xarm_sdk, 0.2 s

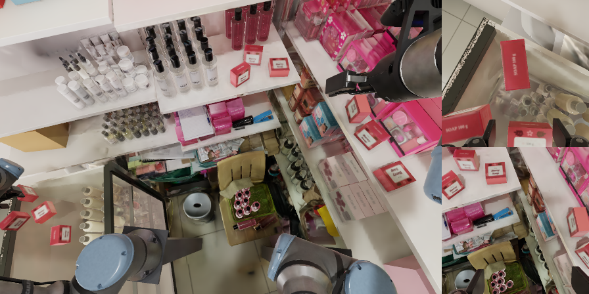R 374 -227 591, 48 1 -88, 2 -100 -1, 88. L 133 909 124, 13 16 -98, 75 -66 -1, 62. Camera 77 2 937, 41 8 -91, 10 -99 -5
right.set_servo_cartesian([374.2, -226.8, 590.7, -179.7, -28.6, 1.0])
right.set_gripper_position(850)
left.set_servo_cartesian([132.9, 909.5, 124.3, -179.3, -12.0, 48.2])
left.set_gripper_position(599)

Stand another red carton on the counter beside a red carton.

left.set_servo_cartesian([162.1, 955.6, 113.6, -180.0, -14.9, 55.0])
left.set_gripper_position(602)
